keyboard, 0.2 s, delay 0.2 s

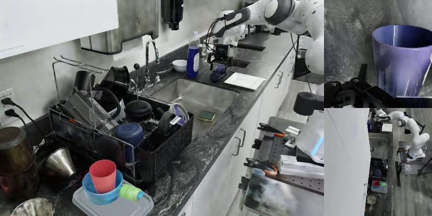R 341 579 1484, -5 100 -6, 84 1 -54, 83. Camera 776, 0 49 87, 100 -1 0

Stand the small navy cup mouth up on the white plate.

> a1 x1
